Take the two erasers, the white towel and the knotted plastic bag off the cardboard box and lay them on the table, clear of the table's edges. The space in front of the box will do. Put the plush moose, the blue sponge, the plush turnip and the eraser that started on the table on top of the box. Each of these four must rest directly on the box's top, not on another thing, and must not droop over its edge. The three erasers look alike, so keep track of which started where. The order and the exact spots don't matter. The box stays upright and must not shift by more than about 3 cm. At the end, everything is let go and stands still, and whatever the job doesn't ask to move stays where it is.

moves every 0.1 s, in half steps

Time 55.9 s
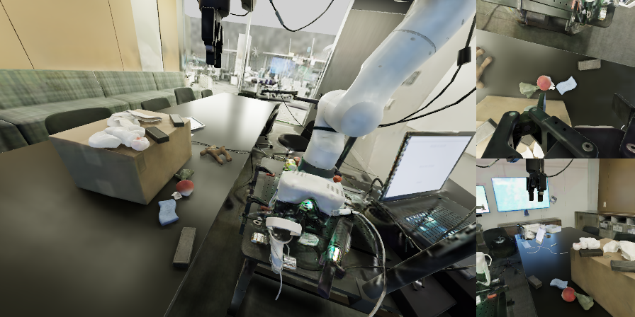C531 R484505375508599492492493401087e598435369

R481516503500500500494
R464534504500500500494
R444548505
R433556507
R427554506
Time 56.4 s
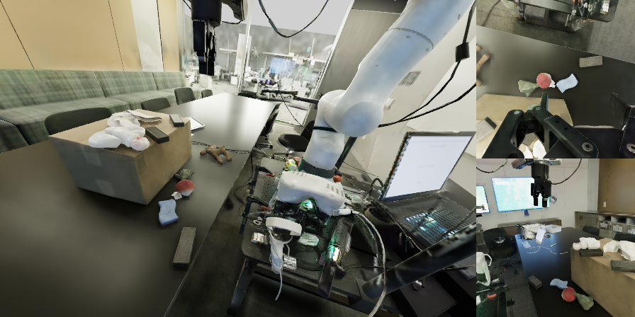C531 R479510376508599492492492401081e594435370

R423550507
R420542507503502503500
R417538509504506507500
R417538509506510511500
R418538511507516512500
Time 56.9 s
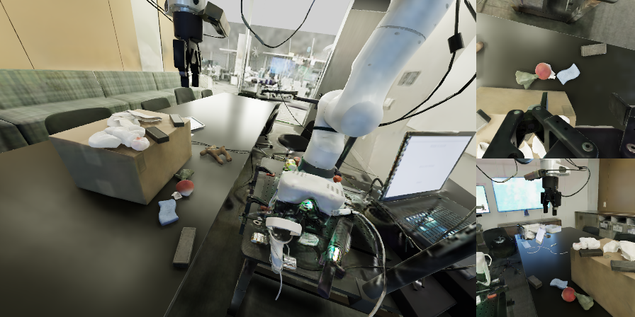C531 R465522377504600491489492401081e581435372

R420538510509518511500
R421538511510518512500
R419538512510518512500
R419540512510518512500
R419540512510518512500
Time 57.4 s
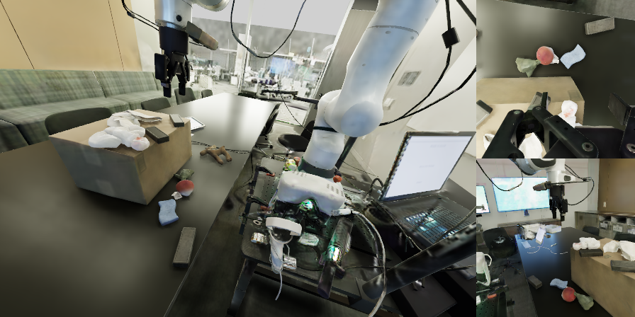C531 R452530378496600495480495402081e572436373

R419542512512520514500
R419542512512520514500
R418542511512518514500
R418542511509516511500
R417540509508514509500
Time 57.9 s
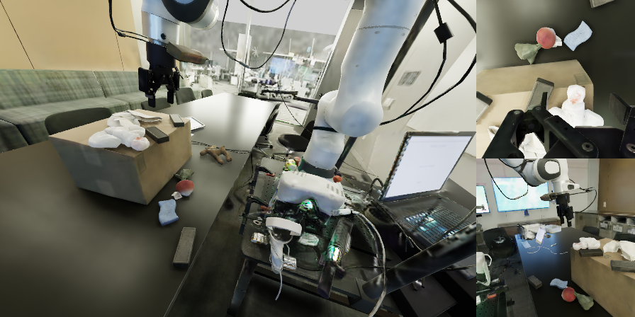C531 R440539379488599501470498405081e563438374

R415542508505510506500
R414542506505506503500
R413542508504504502500
R410542507
R430528506
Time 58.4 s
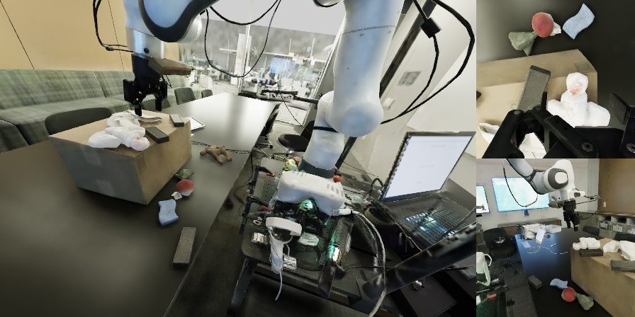C531 R429547380487599503468499405081e552443376

R434526508
R438522507
R441520507
R453514506
R458512506
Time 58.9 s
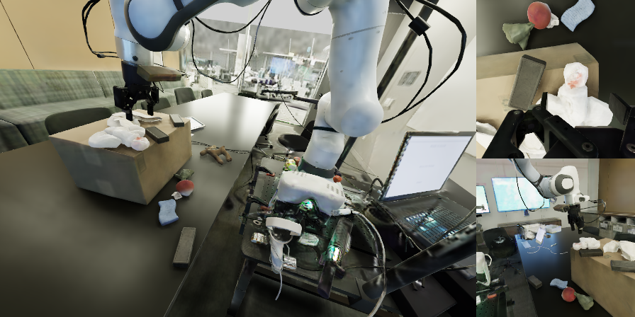C531 R421552381487599502468498405081e543448377

R461510506
R464506507
R464506507
R467506507
R467506507
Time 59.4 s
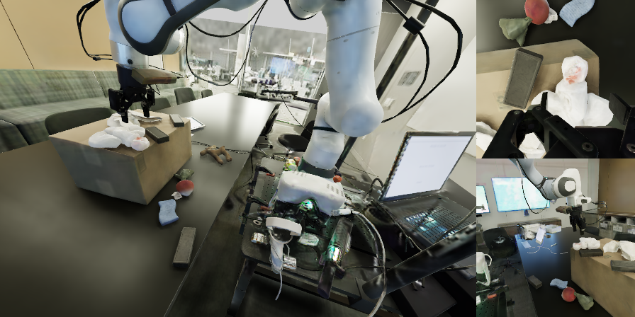C531 R417555381487599502468498405081e539451377

R470508507
R472504507
R478502508
R482498507
R485496507
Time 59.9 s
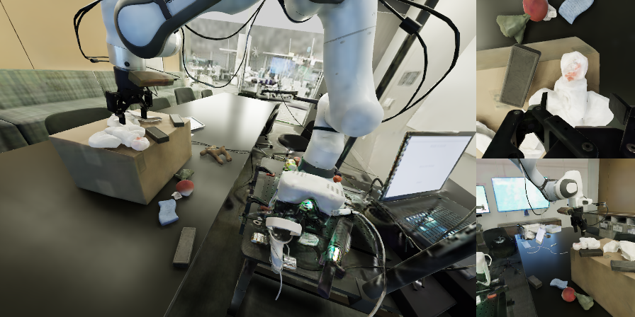C531 R414557381487599502468498405081e537452378

R488494507
R488494507
R491494505
R494498505
hold
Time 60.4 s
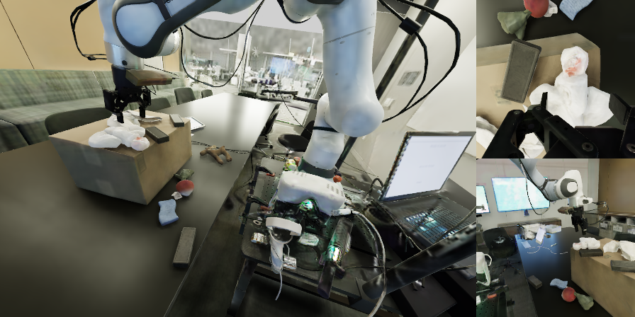C531 R413556381486599504467499406081e536453377

hold
hold
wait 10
R499528498
R497556500500502500500
R493576501
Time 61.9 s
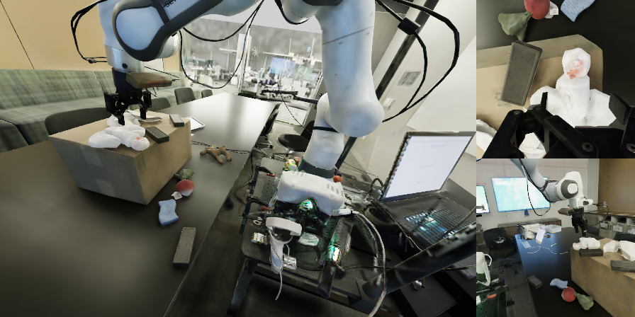C531 R413558382487599504467500406081e535454377

R491574502
R487568503
R487556503499502506500
R487546503499502506500
R487538503499502506500
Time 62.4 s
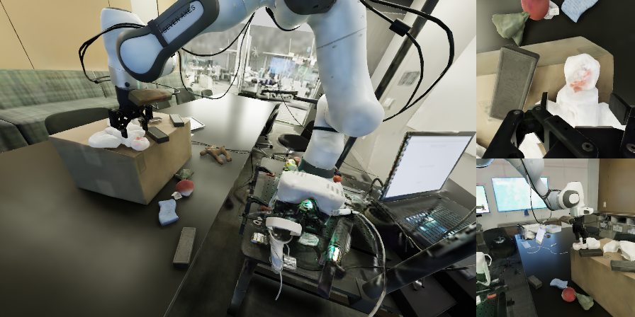C531 R413570382489599504466500406081e530458378

R488532502499502506500
R488526502501502507500
R487524500501502507500
R488522502
R490524501
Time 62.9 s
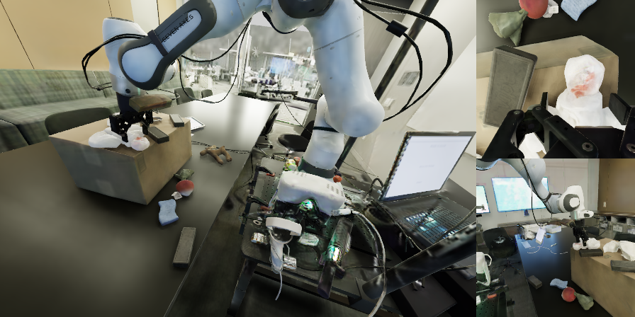C531 R412574382488599504465500406081e529460378

R490522503
R491518502
R491512502
R490508501
R490506501
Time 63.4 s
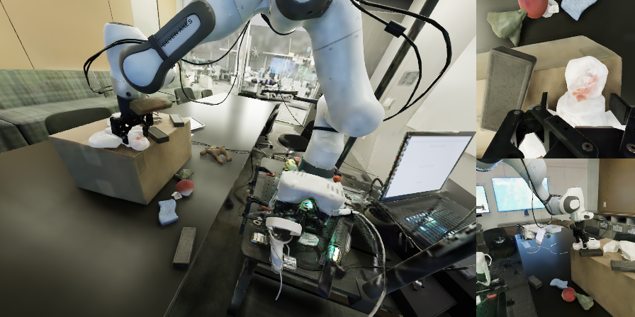C531 R412576382488599504465500406081e528461378

R491504502
R494506502
R498504501
hold
hold
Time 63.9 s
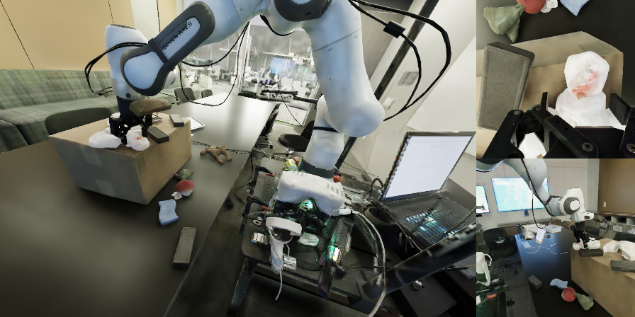C531 R410577383486599504465499406081e527461378

R504500499
hold
hold
R503498500
R503496500
R503496500
R503496500
R503496500
R503496500
R503496500
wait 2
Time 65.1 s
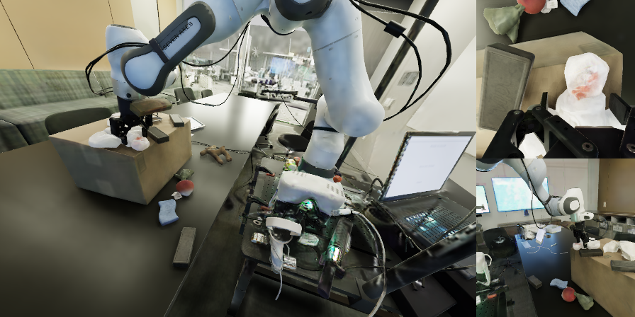C531 R411577382486599504465499406081e528461378

hold
hold
hold
hold
R500502500499500498460
R500500500499500498460
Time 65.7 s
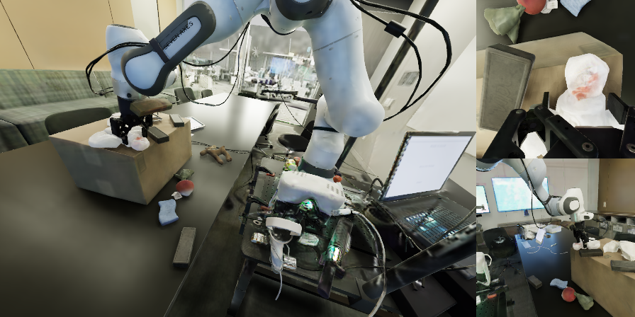C531 R411577383486599504465499406073e528461378

R500500500499500498460
R500500500500500500460
R500500500500500500460
R500502500499500498460
R499502498499500498460
